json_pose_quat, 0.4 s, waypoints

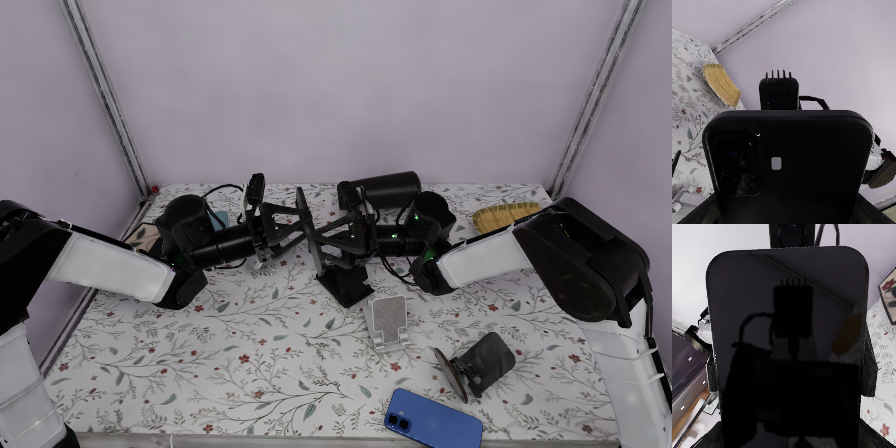R 320 49 209, -16 98 12, 47 19 -86, 72. L 344 76 228, 33 -94 7, -50 -11 86, 72. Camera -172 1 668, 76 3 -65, 3 -100 -1
{"right": {"position": [0.320, 0.049, 0.209], "rotation": [0.737, -0.625, -0.222, -0.131], "gripper": 0.072}, "left": {"position": [0.344, 0.076, 0.228], "rotation": [0.663, 0.680, -0.065, 0.307], "gripper": 0.072}}

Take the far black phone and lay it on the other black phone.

{"right": {"gripper": 0.094}, "left": {"position": [0.342, 0.076, 0.230], "rotation": [0.664, 0.679, -0.069, 0.305], "gripper": 0.031}}
